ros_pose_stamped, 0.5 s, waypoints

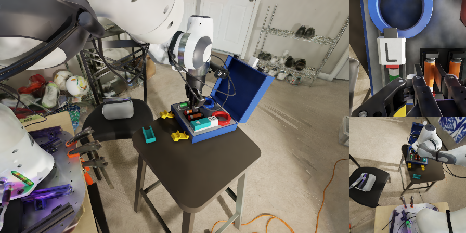R 609 -31 -1, 3 -1 -100, -14 -99 0, 22. Camera 223 -494 441, 41 65 -64, 86 -52 3
pose: {position: {x: 0.6091, y: -0.0313, z: -0.0009}, orientation: {x: 0.997, y: -0.073, z: 0.018, w: 0.002}}
gripper: {position: 0.0225}

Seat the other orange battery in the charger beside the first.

pose: {position: {x: 0.5988, y: -0.0354, z: -0.0033}, orientation: {x: 0.997, y: -0.076, z: 0.020, w: 0.004}}
